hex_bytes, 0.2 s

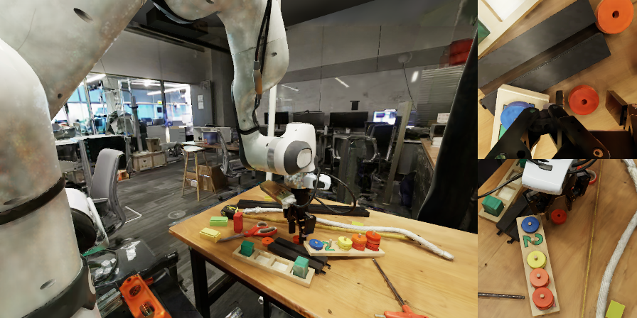R 171 374 583, 0 100 -1, -33 1 94, 49. Camera 398, -1 21 98, 100 3 0

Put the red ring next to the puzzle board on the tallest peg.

8017FB7FB800800800685
